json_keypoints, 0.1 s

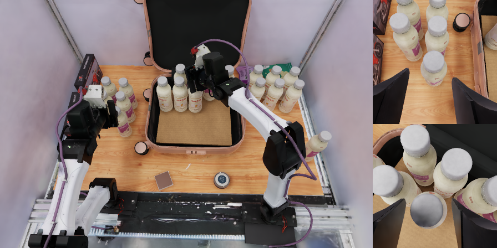R 446 11 248, 72 51 -47, 58 -81 1, 59. L 264 322 247, 92 5 -39, 6 -100 -1, 57. Camera -189 -25 961, 51 6 -86, 10 -100 -2
{"right": {"points": [359.2, -50.4, 304.1, 422.5, 43.2, 247.5, 468.6, -21.2, 248.0]}, "left": {"points": [153.7, 315.9, 293.6, 266.1, 284.0, 246.7, 261.9, 360.5, 247.2]}}

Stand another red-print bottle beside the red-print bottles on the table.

{"right": {"points": [358.4, -51.3, 295.6, 420.7, 41.8, 237.2, 466.8, -22.4, 237.6]}, "left": {"points": [153.6, 315.9, 293.5, 266.1, 284.2, 246.5, 261.8, 360.6, 247.0]}}
